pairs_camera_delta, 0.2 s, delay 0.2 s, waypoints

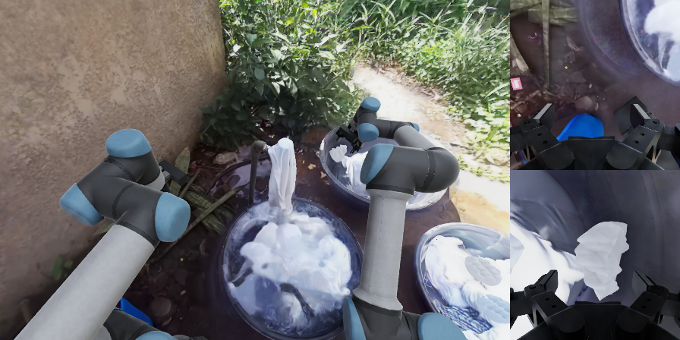R 473 -123 1260, -8 55 83, -62 -68 39, 85. L -251 143 697, 3 69 72, 79 43 -44, 85. Camera 1026, -3 -66 -75

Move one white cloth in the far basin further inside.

R: position x=+0 y=+3 z=+4 rotation rx=-0.3 ry=+0.2 rz=-0.1 grip=+1
